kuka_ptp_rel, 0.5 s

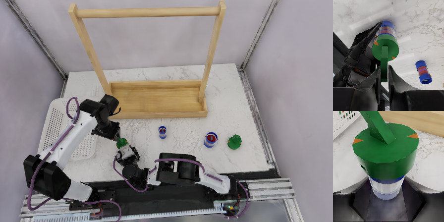R joints 79 136 64 62 56 5, 228 164 27, 92 38 -12, 39 -92 3, 48. L joints -24 88 78 -80 -6 -92, 235 181 159, 4 10 -99, 93 -37 0, 10. Camera -105 -36 965, 50 -2 -87, -6 -100 -1

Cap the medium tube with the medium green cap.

R: PTP_REL {A1 0.04, A2 0.04, A3 -0.02, A4 -0.23, A5 0.19, A6 -0.21}
R: GRIP(5.8)
L: PTP_REL {A1 -6.11, A2 2.38, A3 1.91, A4 -1.88, A5 -6.64, A6 -6.18}
L: GRIP(0.0)
